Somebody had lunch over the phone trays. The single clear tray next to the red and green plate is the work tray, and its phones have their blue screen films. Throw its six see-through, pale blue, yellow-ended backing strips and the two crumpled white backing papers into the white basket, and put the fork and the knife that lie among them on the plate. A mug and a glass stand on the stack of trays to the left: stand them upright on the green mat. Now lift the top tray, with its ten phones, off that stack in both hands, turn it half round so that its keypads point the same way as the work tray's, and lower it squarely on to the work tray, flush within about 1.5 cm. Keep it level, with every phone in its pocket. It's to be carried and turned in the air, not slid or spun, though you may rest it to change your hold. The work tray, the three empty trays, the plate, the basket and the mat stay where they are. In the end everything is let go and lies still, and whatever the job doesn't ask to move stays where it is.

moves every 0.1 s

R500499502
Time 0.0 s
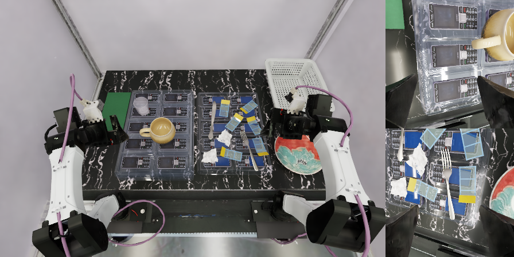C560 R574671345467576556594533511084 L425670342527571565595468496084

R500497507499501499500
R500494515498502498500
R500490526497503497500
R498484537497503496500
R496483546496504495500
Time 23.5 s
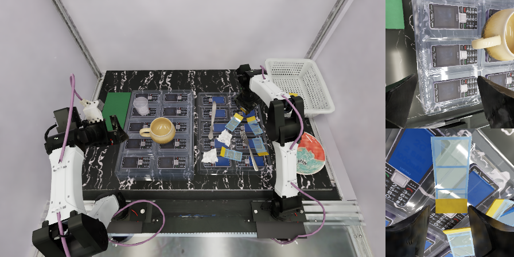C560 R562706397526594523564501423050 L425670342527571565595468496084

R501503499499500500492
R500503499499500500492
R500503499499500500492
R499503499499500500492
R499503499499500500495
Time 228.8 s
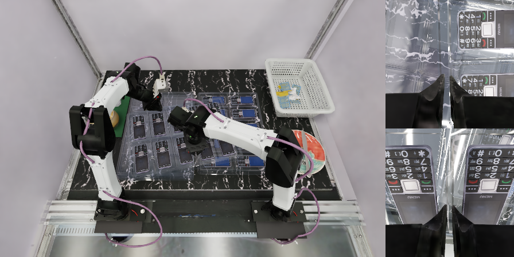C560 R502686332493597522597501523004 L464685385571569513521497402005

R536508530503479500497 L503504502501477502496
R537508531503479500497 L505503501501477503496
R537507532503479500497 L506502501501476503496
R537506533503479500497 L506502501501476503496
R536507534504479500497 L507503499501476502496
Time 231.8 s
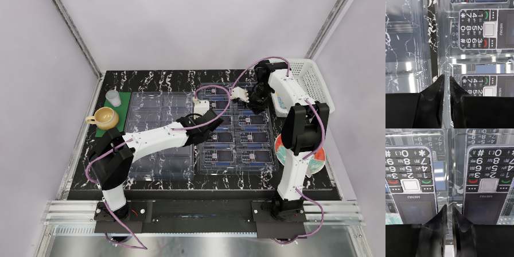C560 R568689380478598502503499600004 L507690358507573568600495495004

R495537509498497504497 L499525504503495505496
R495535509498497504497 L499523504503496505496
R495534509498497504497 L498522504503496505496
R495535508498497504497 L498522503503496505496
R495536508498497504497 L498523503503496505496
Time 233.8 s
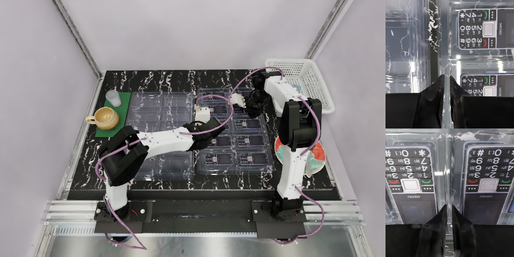C560 R567702383473596501499499600004 L506700358501572570600499499004

R502498497 L500496503
R501498498 L500496503
R501498499 L500496502
R501498499 L500496502
R501499498 L500497502
R501499498 L500497501
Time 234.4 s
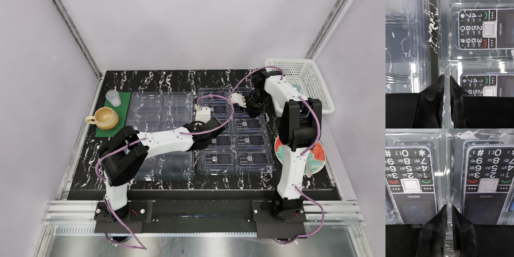C560 R567702383473596500500500600004 L506700358501571570600500499004

L500498501
L500498501
L500498501
L500498500
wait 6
R500501501 L500499502
R499502502 L499500504
R499504502 L499502503
R499506502 L501504502
R499508502 L501507502
R500510502 L501509502
R500513502 L501512502
R500515501 L501514502
R500517501 L501516502
R500519501 L501517502
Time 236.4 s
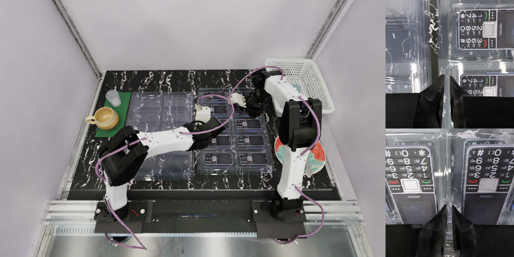C560 R567702383473596500500500600004 L506700359501571570600501498004

R500519501 L501518502
R500519500 L501518501
R500518500 L501517501
R500516500 L501516501
R500515500 L501515501
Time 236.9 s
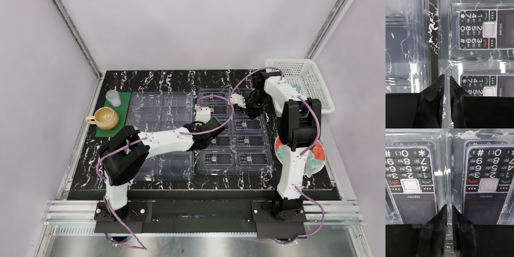C560 R567703383473596500501500600004 L506701359501571570600501498004

R500515500 L501515501
R500513501 L501514501
R500510501 L502512502
R500504501 L502506502
L502503501
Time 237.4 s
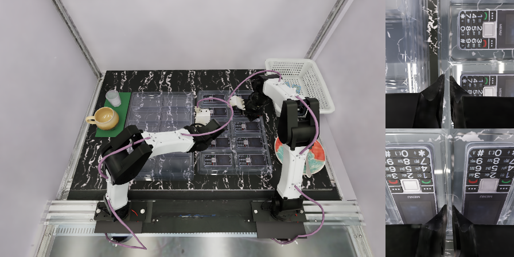C560 R567707383473596499501501600004 L506704359501571570600501498004

L501502500
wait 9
R500499500501500500514 L501501500500500499514
R500499500501500500512 L501501500500500499511
R500499500501500500510 L501501500500500499510
R500499503 L497503497
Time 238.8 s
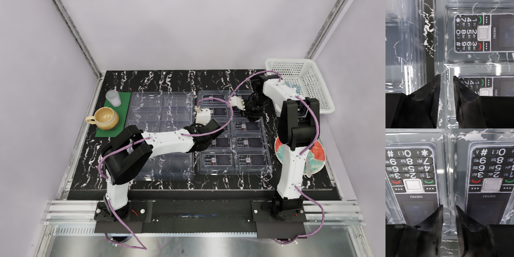C560 R567707382474596499502502600014 L507703360503570572600498498015

R500499503 L496503497
R500499503 L496503497
R500492505503499500500 L497496498499500500500
R499486506505499500500 L498490498500500498500
R499478507507499501500 L499481499501500496500
R498469504507499502500 L500473500503500495500
R498462502508500502500 L501463501505500493500
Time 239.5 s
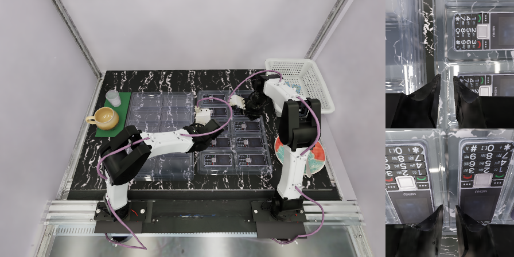C560 R568705384475597504502496600014 L508702359504570572600497497015

R497457502509499502500 L502457502506499492500
R497452502507499502500 L501452502505499493500
R497451498503499502500 L500451501503499496500
R501449488 L493449498
R504446477497499502500 L487443495
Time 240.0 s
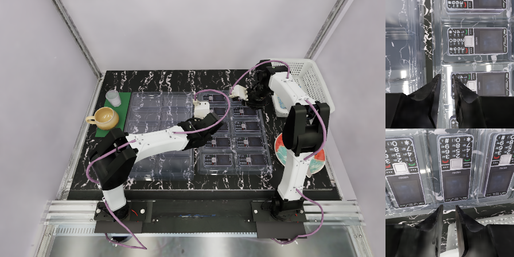C560 R568690389474595516502484599014 L508689360509566574600491497016

R508452463495499502500 L475448490
R511457455495499502500 L467455486
R515463452495499502500 L461465485
R515473451494499502500 L458478484
R510485459493499502500 L465491486497500504500
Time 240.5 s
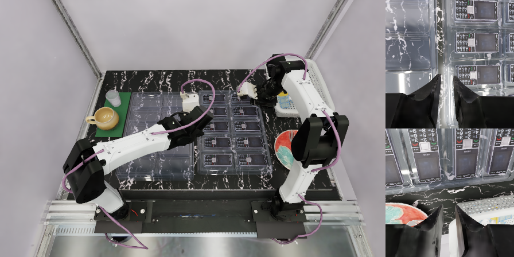C560 R572675378475595518502482598014 L499674356511564576599486497016

R506491465493498502500 L469494487497500504500
R504494471493498502500 L474494488498500504500
R504494472493498502500 L473493488498500504500
R504493474494499502500 L475491489499500503500
R503493477494499503500 L480493493499500503500
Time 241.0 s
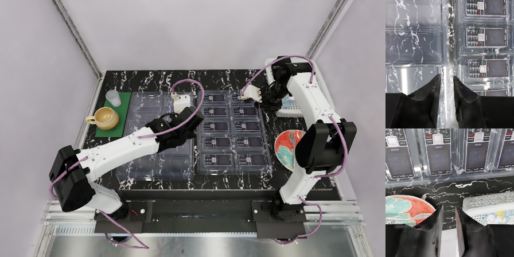C560 R574673373475595517502483599014 L493671353510564576599487498016

R501495480494499503500 L482496493499500503500
R499498483494499503500 L484498494498500504500
R498498484494499503500 L482498493498500504500
R498498484494499503500 L482495493499500503500
R498498485494499503500 L482494493
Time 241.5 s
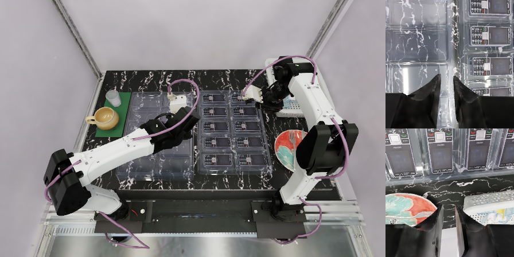C560 R575672371475596516502484599014 L490670352510565576599487497016

R498498486495499503500 L483495493499500503500
R497498489496499503500 L486497495499500503500
R497497493498499502500 L488499496498500503500
R497498497 L489501496498500504500
R498499500 L490500497498500503500
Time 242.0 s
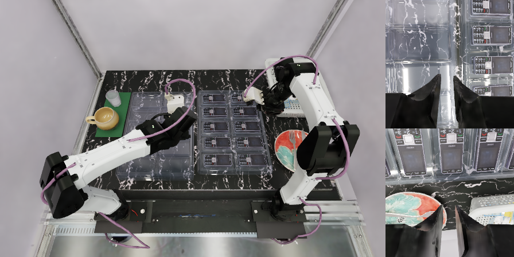C560 R575672368473596511501489599014 L488669351510565575599487497015

R499499502 L491500497499500503500
R499499503 L491499497
R500499503 L492499497
R500499503 L494499498
R500499503 L496500499
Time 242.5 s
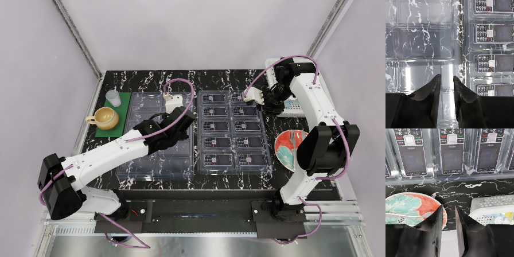C560 R574672368473596511501489599014 L486669350509565575599489497015

R500499503 L498501500
R500499503
R500500502
hold
hold
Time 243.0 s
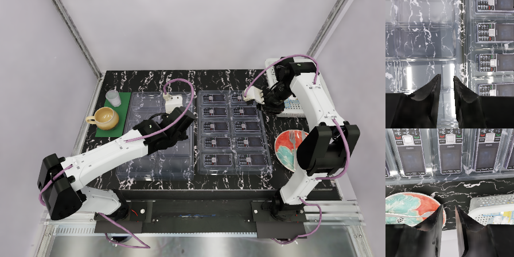C560 R574671368473596512501488599014 L486669350509566575599490497015

hold
hold
hold
hold
hold
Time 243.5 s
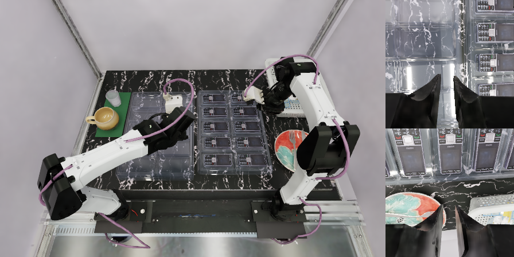C560 R574671368473596512501488599014 L486669350509566575599490497015

hold
hold
hold
hold
hold
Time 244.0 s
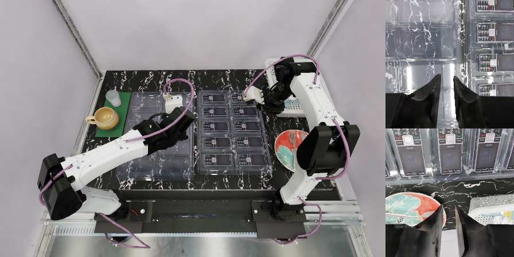C560 R574671368473596512501488599014 L486669350509566575599490497015

done
